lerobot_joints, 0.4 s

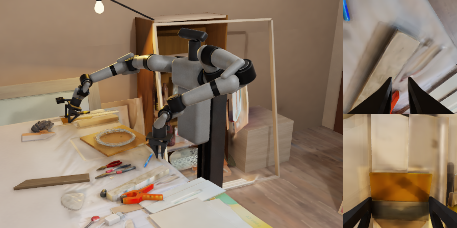R joints -10 81 -11 -80 66 43 -13, 447 -614 21, 42 -16 -89, -16 -98 10, 66. L joints -65 77 -76 -123 -22 -8 -67, 381 215 94, 0 1 -100, -67 74 1, 19. Torso joints 704. Base. Camera 1193 1409 805, -55 -76 -34, -81 59 0
{"right_j1.pos": -10.4, "right_j2.pos": 81.0, "right_j3.pos": -11.2, "right_j4.pos": -80.2, "right_j5.pos": 65.8, "right_j6.pos": 43.0, "right_j7.pos": -12.8, "right_grip.pos": 73, "left_j1.pos": -65.0, "left_j2.pos": 77.4, "left_j3.pos": -75.7, "left_j4.pos": -123.4, "left_j5.pos": -21.7, "left_j6.pos": -8.1, "left_j7.pos": -67.0, "left_grip.pos": 21, "t1.pos": 703.8, "forward.pos": 0.0, "left.pos": 0.0, "turn_left.pos": 0.0}

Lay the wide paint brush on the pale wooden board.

{"right_j1.pos": -10.1, "right_j2.pos": 87.0, "right_j3.pos": -13.2, "right_j4.pos": -84.4, "right_j5.pos": 72.7, "right_j6.pos": 44.6, "right_j7.pos": -12.5, "right_grip.pos": 28, "left_j1.pos": -65.0, "left_j2.pos": 77.4, "left_j3.pos": -75.7, "left_j4.pos": -123.4, "left_j5.pos": -21.7, "left_j6.pos": -8.1, "left_j7.pos": -67.0, "left_grip.pos": 22, "t1.pos": 703.8, "forward.pos": 0.0, "left.pos": 0.0, "turn_left.pos": 0.0}
